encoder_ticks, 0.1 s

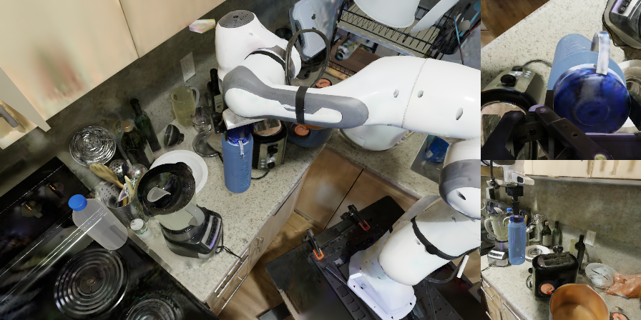R joints 15 -6 11 -110 2 103 35, 467 237 363, -3 1 -100, 18 98 0, 73. Camera 7 495 1032, 48 -27 -84, -50 -87 0
2213,1975,2178,795,2067,3219,2443,73

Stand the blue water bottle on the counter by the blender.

2215,1935,2181,668,2063,3323,2455,32
